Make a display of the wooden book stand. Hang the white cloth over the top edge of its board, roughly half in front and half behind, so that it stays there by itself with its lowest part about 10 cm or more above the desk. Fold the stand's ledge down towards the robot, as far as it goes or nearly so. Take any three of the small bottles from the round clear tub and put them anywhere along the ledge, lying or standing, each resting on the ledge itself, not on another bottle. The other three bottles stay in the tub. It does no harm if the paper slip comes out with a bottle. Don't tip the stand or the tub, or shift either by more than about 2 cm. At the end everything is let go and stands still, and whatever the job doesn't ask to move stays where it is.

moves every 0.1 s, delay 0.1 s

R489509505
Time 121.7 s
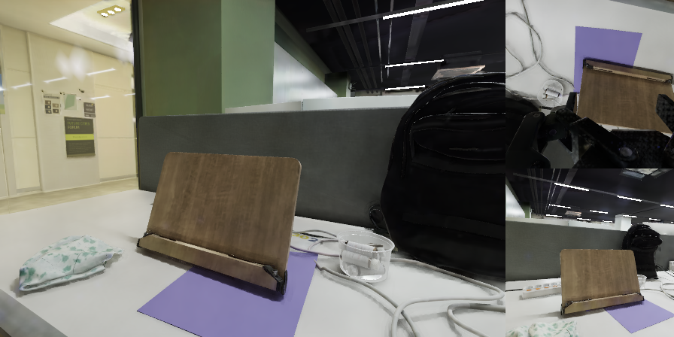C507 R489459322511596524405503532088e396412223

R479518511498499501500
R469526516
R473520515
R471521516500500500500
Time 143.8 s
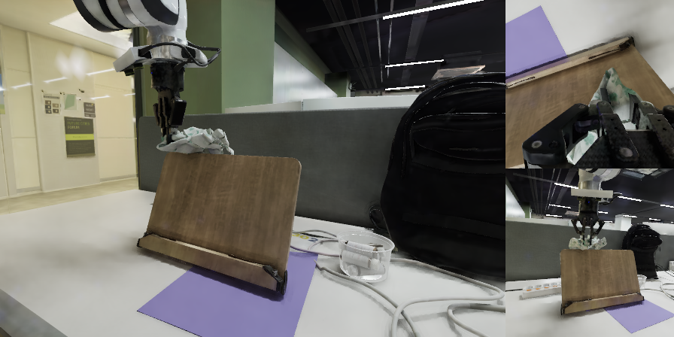C507 R453504400500600500434500575024e425395292

R493513507
R494513509
R495510510
R495510512
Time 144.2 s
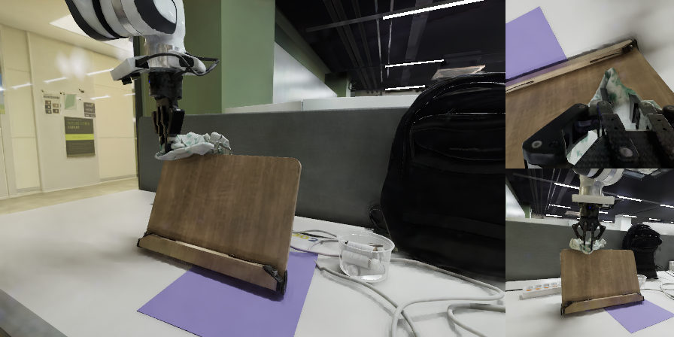C507 R453509399500600500434500575024e425395292

R496509513
R496509514
R497510515
R497510515
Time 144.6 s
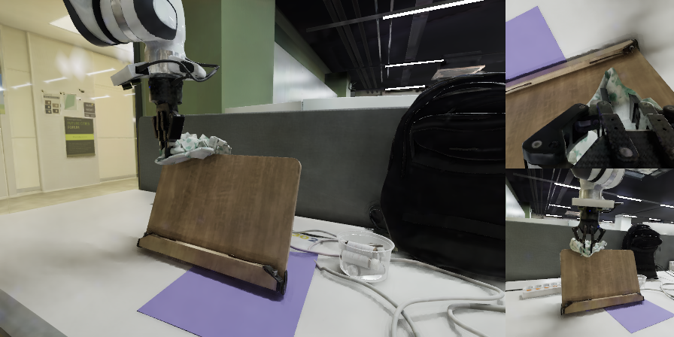C507 R453512399499600501434499575024e426396293

R498510515
R498508514
R498505513
R498503512
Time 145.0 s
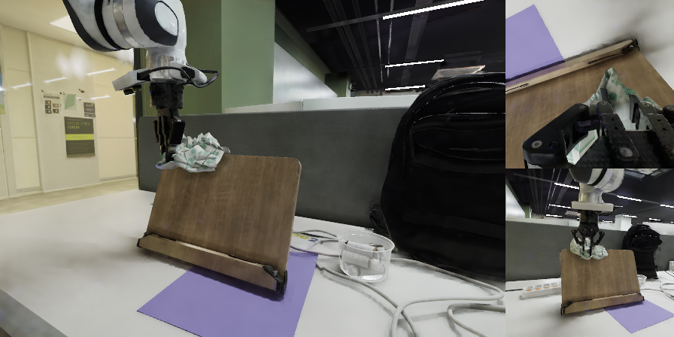C507 R453514400499600501434499575024e427396295

R498501512
R498501512
R498501512
R499500511
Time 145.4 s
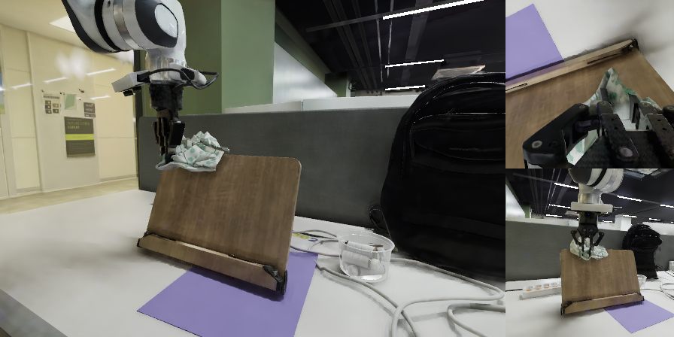C507 R452515400499600501434499575024e427396296

R500499509
R501498506
R502497504
R502496503
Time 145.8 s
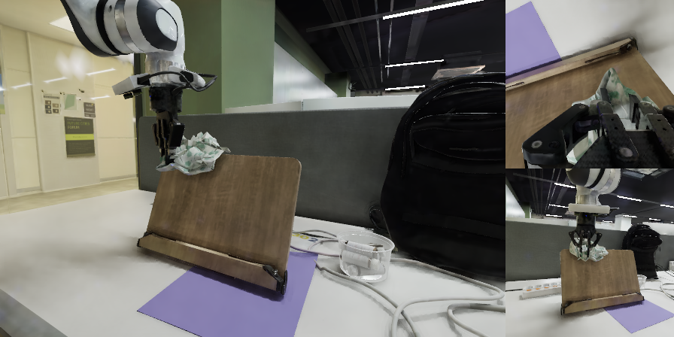C507 R452516402500600500433500575024e428397297

R501496503
R501497503
R501498502
hold
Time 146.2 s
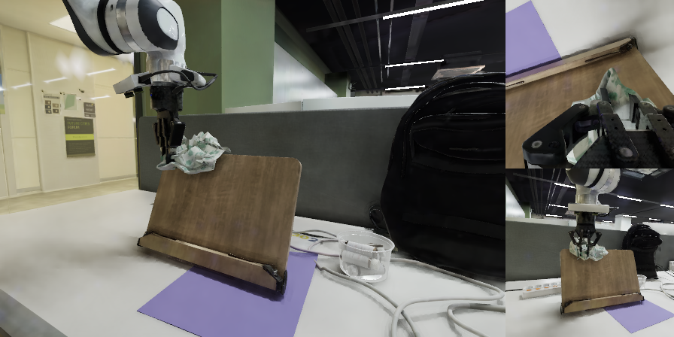C507 R452515403500600500433500575024e428397297

hold
hold
hold
R501488501
R502476502
